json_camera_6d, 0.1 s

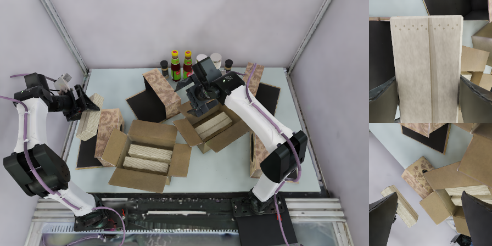R 0 -85 837, -35 0 94, 50 85 19, 85. L -373 -46 883, 44 -9 89, 82 -37 -44, 71. Camera 951, -1 -50 -86
{"right": {"position": [0.000, -0.085, 0.837], "rotation": [0.791, -0.533, 0.299, 0.499, 0.846, 0.188], "gripper": 0.085}, "left": {"position": [-0.373, -0.046, 0.883], "rotation": [-0.369, -0.925, 0.090, 0.816, -0.368, -0.445], "gripper": 0.071}}

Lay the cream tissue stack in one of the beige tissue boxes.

{"right": {"position": [0.049, -0.047, 0.877], "rotation": [0.811, -0.547, 0.208, 0.576, 0.809, -0.115], "gripper": 0.085}, "left": {"position": [-0.409, -0.027, 0.888], "rotation": [-0.291, -0.957, 0.005, 0.911, -0.278, -0.304], "gripper": 0.061}}
